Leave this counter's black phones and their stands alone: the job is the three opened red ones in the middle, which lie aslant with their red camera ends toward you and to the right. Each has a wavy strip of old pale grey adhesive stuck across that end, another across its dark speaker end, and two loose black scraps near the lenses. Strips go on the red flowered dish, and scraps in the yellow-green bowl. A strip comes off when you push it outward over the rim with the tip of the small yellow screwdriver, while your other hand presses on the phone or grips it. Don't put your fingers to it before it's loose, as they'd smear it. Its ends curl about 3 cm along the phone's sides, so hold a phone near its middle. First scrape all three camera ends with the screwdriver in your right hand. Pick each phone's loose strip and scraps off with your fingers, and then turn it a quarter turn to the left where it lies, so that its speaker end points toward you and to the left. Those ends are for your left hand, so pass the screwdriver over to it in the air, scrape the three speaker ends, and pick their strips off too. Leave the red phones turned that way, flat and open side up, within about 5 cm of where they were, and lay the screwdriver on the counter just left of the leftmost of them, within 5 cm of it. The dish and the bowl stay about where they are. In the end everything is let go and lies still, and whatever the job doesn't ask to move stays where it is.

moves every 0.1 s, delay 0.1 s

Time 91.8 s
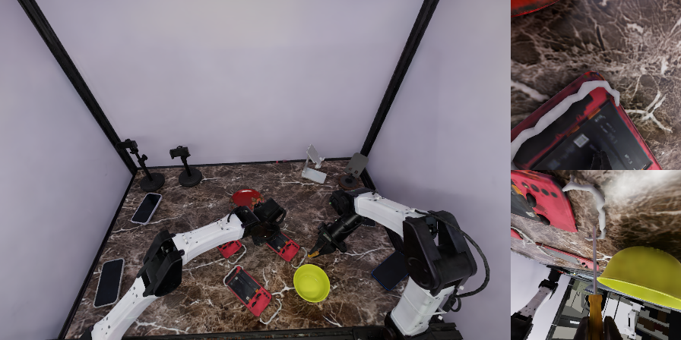C546 R537682327433566466568535435011 L506702355533590528589461521000

R503478497500499496490 L471546486491498514500
R504489493499499496490 L471546486491498514500
R503493493499499496490 L471546486491498514500
R503494496500499496490 L471546486491498514500
R503494496501499496490 L471546486491498514500
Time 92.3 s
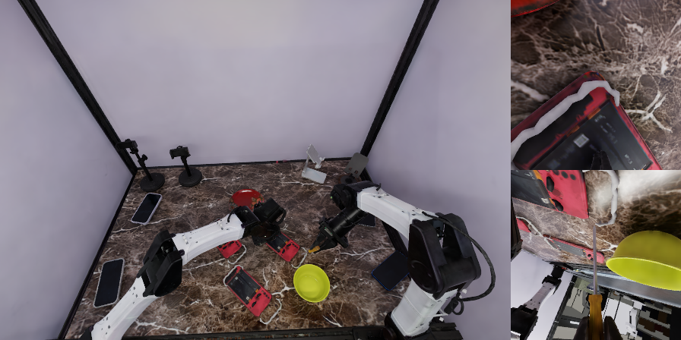C546 R537677327433566466567535435011 L506702355533590528589461521000

R502494497501499497490 L471546486491498514500
R501494499 L471546486491498514500
R500496500 L471546486491498514500
L471546486491498514500
L471546486491498514500
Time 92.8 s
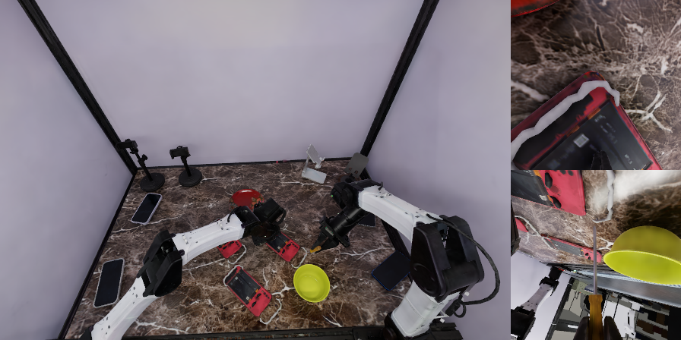C546 R538675327435568466569534436011 L506702355533590528589461521000

L471546486491498514500
L471546486491498514500
R504481502506497498490 L485517493495499507524
R509461505512495495490 L500487500500500500524
R518456509524490491490 L498471491501503502520
R525462510533485487490 L493459481501507505500
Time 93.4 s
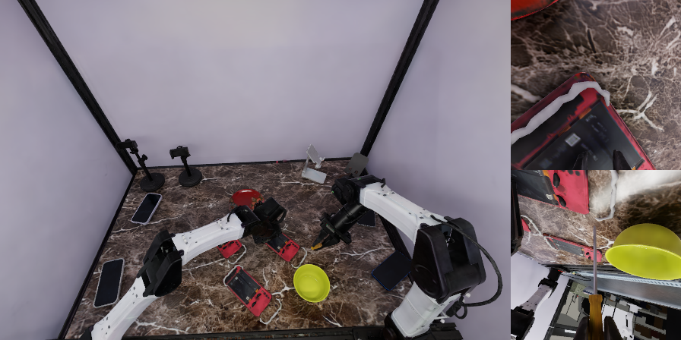C546 R539667330438573472572538441011 L507700355534590528589460521023

R531482507536482483490 L491464459505516507500
R534497510537481481490 L489469439509524508500
R534505516539480480490 L489472417513533509500
R535509520541479480490 L497472410516538506500
R534511525543479480490 L500477413518540505500
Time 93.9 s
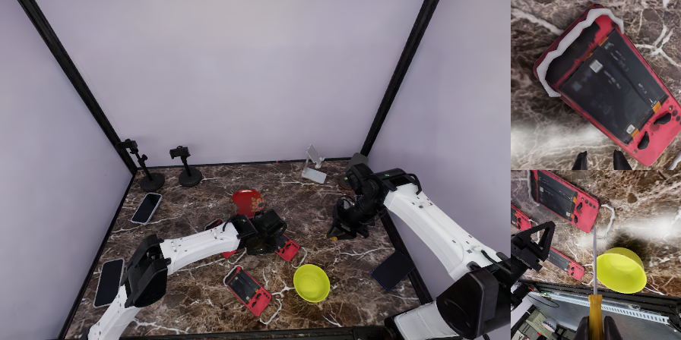C546 R549659331454589494586542471011 L502697337528593525596471499023

R533511529545479480490 L497484417519540506500
R532515533546479480490 L494488419519539507500
R532517537548479480490 L492488420519539507500
R531525539547480481490 L492487427517536506500
R530530542546481482490 L492487434515533505500
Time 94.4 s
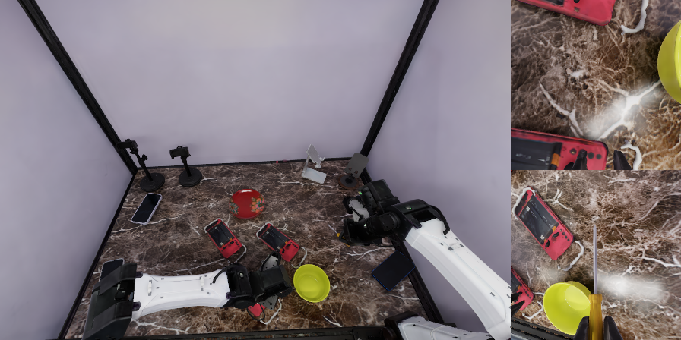C546 R560665333469591528595529512011 L502695302531591526584486447023

R525539541541484484490 L492488453512524504500
R520543541537486486490 L491490468510518503500
R512542538530490490490 L491491485507510502500
R508537535525493493490 L491492494505505501500
R504522534521496496490 L492491498503502500500
